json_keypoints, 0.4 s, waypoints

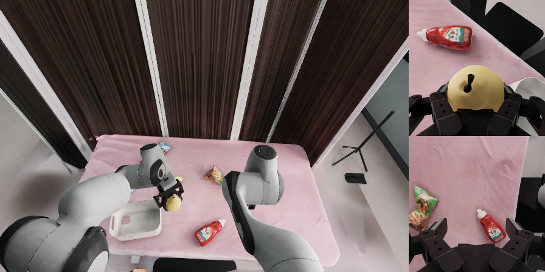R 329 -254 302, 1 1 -100, -100 0 -1, 85. L 342 73 182, -34 -25 -91, -62 78 2, 67. Camera -64 -67 1155, 65 0 -76, 1 -100 1
{"right": {"points": [327.8, -255.5, 421.8, 381.5, -254.2, 302.3, 276.5, -254.1, 301.3]}, "left": {"points": [383.1, 102.5, 290.9, 315.2, 107.0, 183.0, 369.1, 38.8, 181.2]}}

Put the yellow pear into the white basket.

{"left": {"points": [339.5, 248.9, 268.1, 289.2, 246.4, 156.7, 313.4, 205.6, 156.7]}}
